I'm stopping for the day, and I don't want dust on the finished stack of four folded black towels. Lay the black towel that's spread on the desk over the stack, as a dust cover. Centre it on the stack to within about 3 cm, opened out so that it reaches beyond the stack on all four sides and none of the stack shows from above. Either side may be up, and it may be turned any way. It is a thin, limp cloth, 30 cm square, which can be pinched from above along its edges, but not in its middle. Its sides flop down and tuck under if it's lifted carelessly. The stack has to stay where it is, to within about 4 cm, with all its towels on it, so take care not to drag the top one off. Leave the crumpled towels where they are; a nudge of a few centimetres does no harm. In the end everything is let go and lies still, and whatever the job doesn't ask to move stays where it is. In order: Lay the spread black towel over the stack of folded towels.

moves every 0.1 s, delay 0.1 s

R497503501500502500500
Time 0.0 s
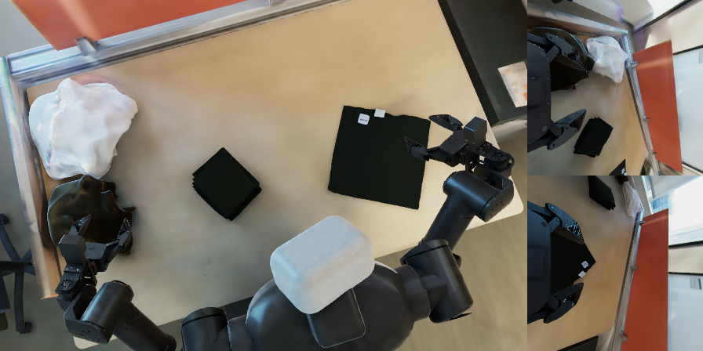C578 R606787348446557562577502564092e602782242 L396788284507558581600501491093e453778187

R494506501500504500500
R487512501499508500491e493501483
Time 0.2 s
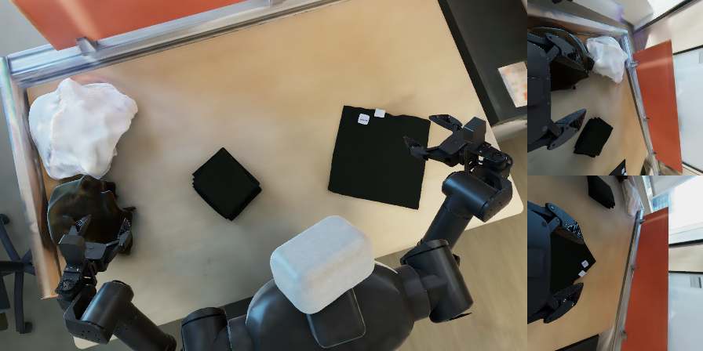C578 R605789349448557564579502562092e601782240 L396788284507558581600501491093e453778187

R482517502498511499491e490501478
R474523500498513499483
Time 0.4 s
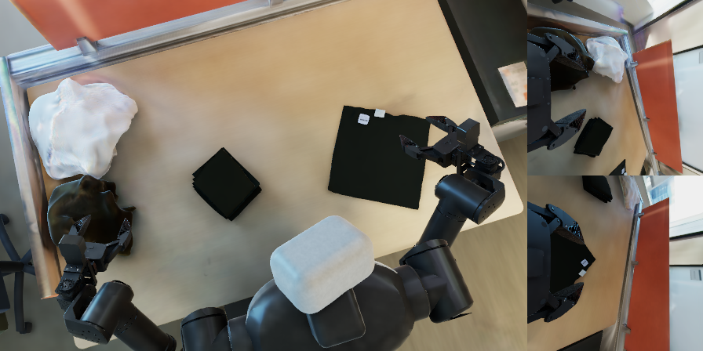C578 R603792349455558568584502554087e598782237 L396788284507558581600501491093e453778187

R471525502498515500487
R469526501498515500482
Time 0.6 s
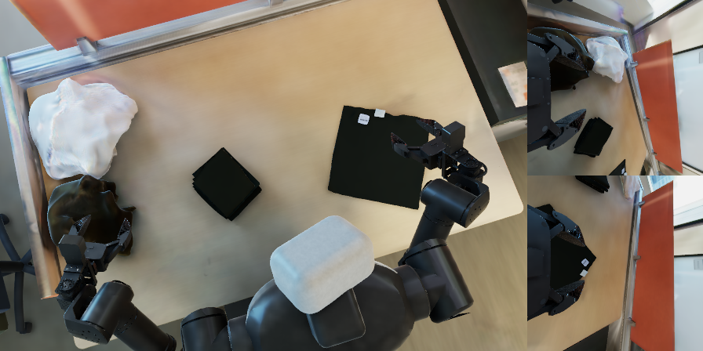C578 R598797351464559573590503542077e595782232 L396788284507558581600501491093e453778187

R469526501498515499487e505495475
R468527499497515500483
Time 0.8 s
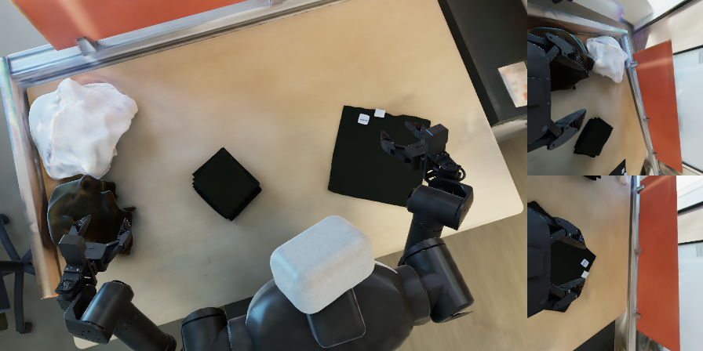C578 R593802352474559576595502531067e595782227 L396788284507558581600501491093e453778187

R469526500497515499488
R469526501498515499483
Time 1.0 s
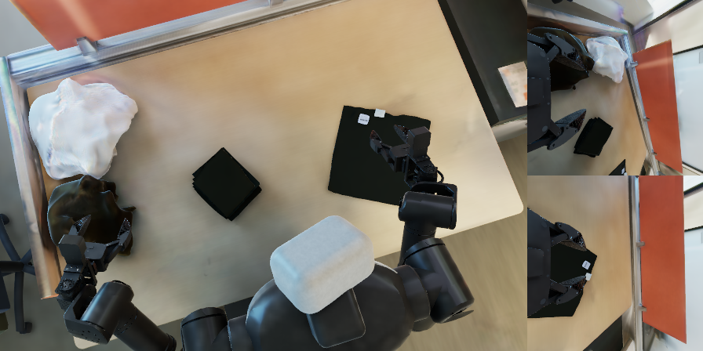C578 R588808352485561578598501518058e595781225 L396788284507558581600501491093e453778187

R469528501498515500488
R470534501497514500487
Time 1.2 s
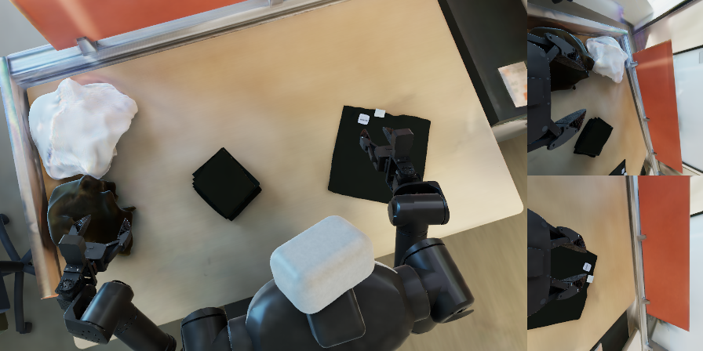C578 R582813353495562579600501506049e594781224 L396788284507558581600501491093e453778187

R470536501498513500492
R469540502498511500494e497502506
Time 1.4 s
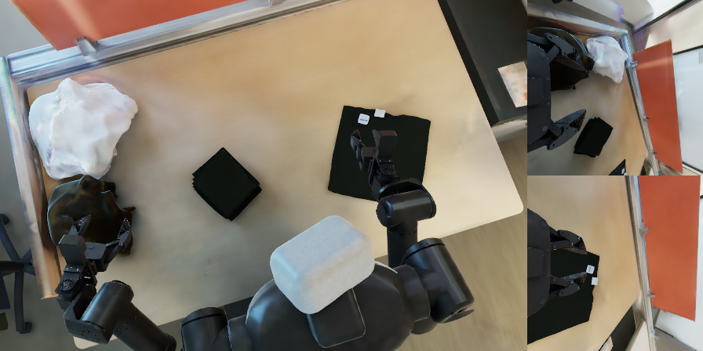C578 R577819354504562578600501495043e593781224 L396788284507558581600501491093e453778187

R468545501497510500500
R472542502498508500500
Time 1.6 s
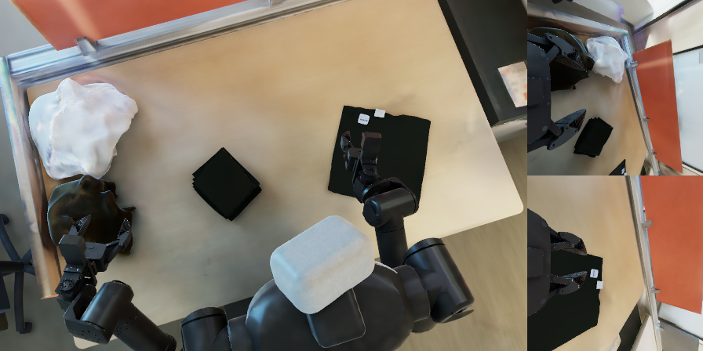C578 R572828354510563577599500487041e591782225 L396788284507558581600501491093e453778187

R473537501498507500500e495503514
R482527501499505500500e500502513
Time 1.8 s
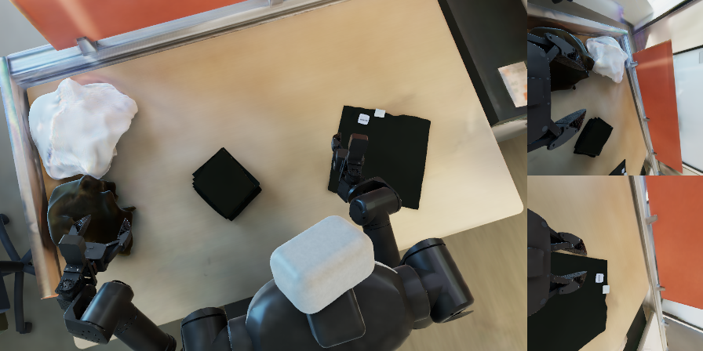C578 R567835354515564575598500480041e590782228 L396788284507558581600501491093e453778187

R488517502499502500500
R496508501
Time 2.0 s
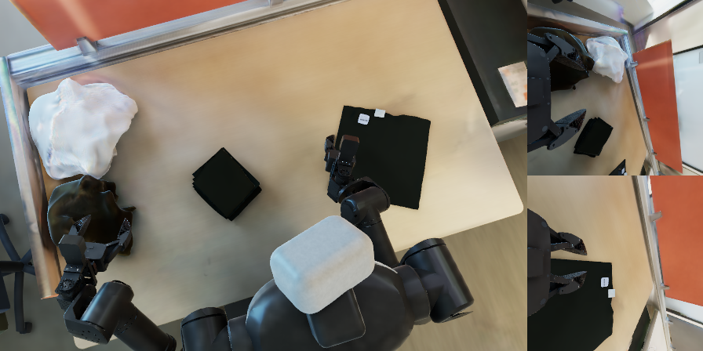C578 R564839355516565575598500479041e590783230 L396788284507558581600501491093e453778187

R498501501
hold
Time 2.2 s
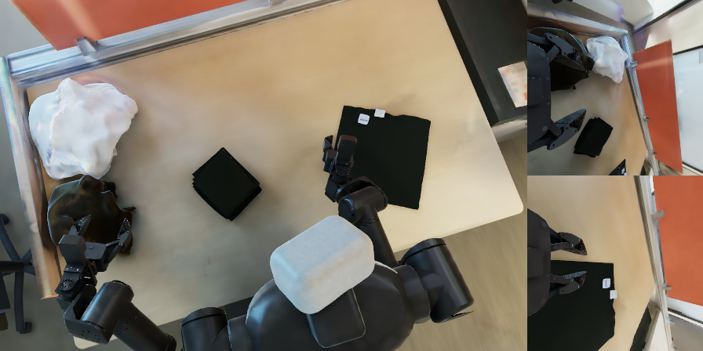C578 R564840355516565574598500479041e589783230 L396788284507558581600501491093e453778187

hold
R500502500
R500504500
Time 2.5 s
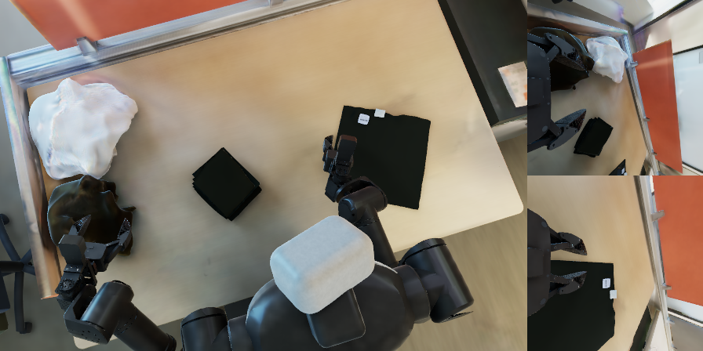C578 R564840355516565575598500479041e589783230 L396788284507558581600501491093e453778187

R499505500e515500507
R499505500e519499509
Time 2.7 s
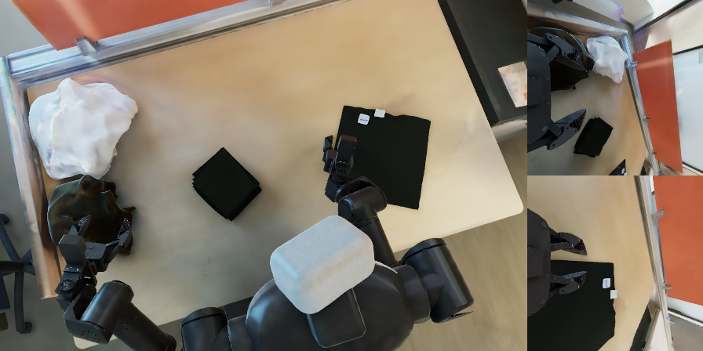C578 R563841355516565574598501478041e591783231 L396788284507558581600501491093e453778187

R501505501
R499505500
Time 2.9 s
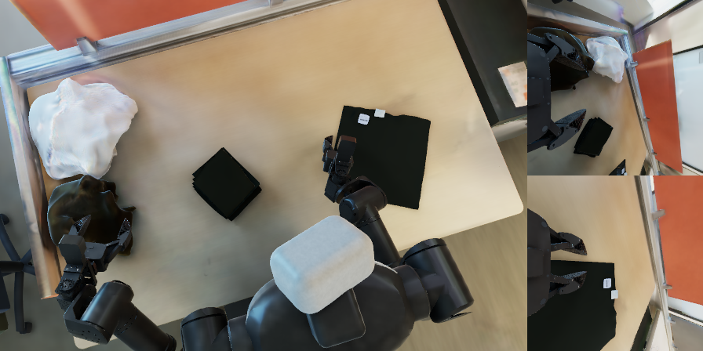C578 R564842355516565575598500478041e593783233 L396788284507558581600501491093e453778187

R500505500e515499508
R500504501e520498511
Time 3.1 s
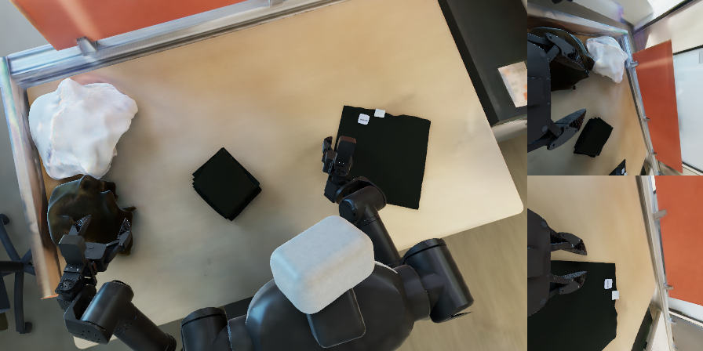C578 R563843355516565574598501478041e596783234 L396788284507558581600501491093e453778187

R501505501
R499505500
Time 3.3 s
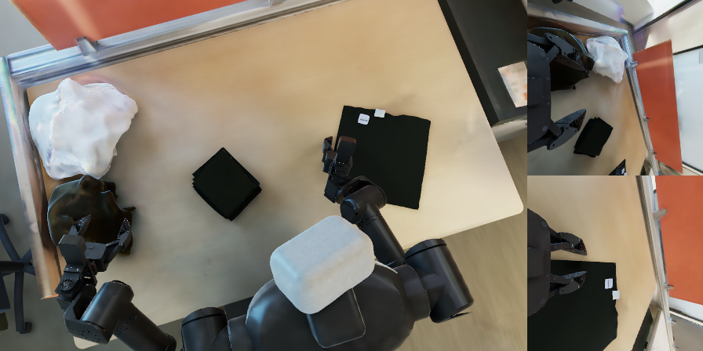C578 R564844355516565575598500478041e598782235 L396788284507558581600501491093e453778187

R500505500
R500504501e516497511
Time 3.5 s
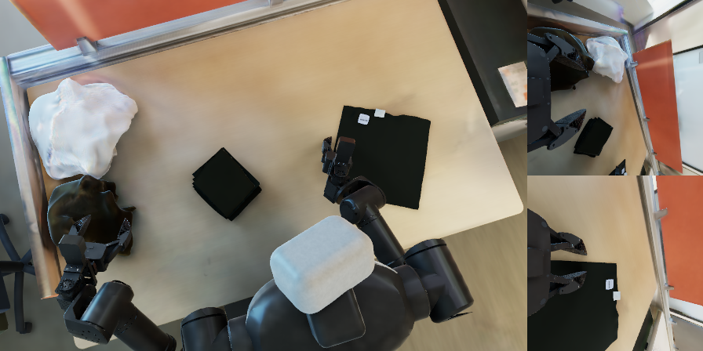C578 R564845355516565574598500478041e599782236 L396788284507558581600501491093e453778187

R500504501e519497513
R501505501
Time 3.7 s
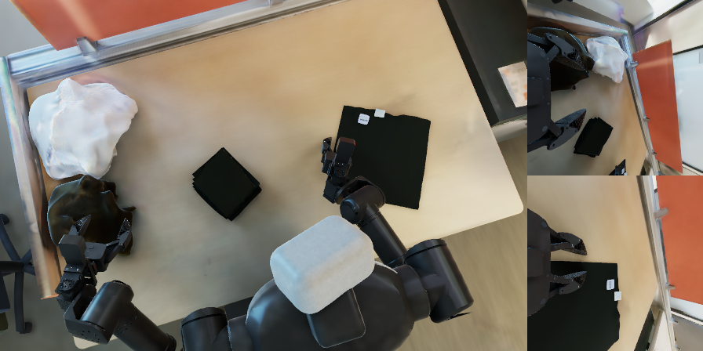C578 R564845355516565575598500478041e601782238 L396788284507558581600501491093e453778187

R499506499
R500506499
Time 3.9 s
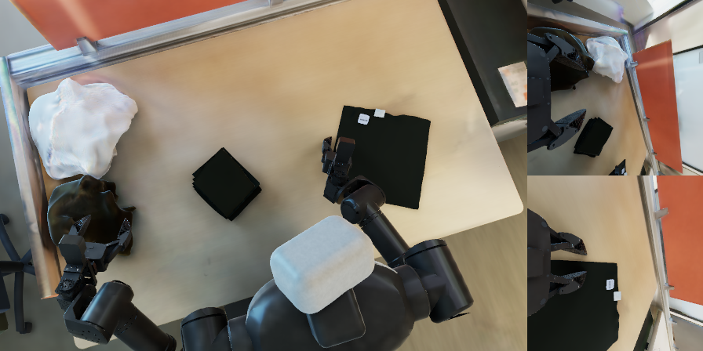C578 R564846355516564575598500478041e603782239 L396788284507558581600501491093e453778187

R500507499e510498507
R500500500
